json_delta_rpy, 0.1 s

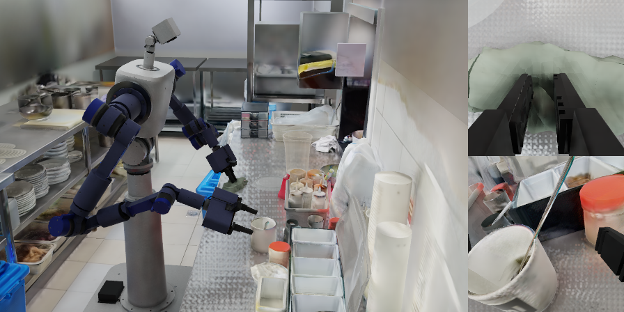R 454 -425 123, 94 1 -34, -10 -94 -31, 82. L 339 118 39, 51 -19 -84, -35 -94 0, 13. Camera 539 -1776 843, -10 93 -34, 99 10 0

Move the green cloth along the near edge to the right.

{"left": {"position": {"x": 0.3, "y": 0.2, "z": 0.4}, "grip": 0.00}}
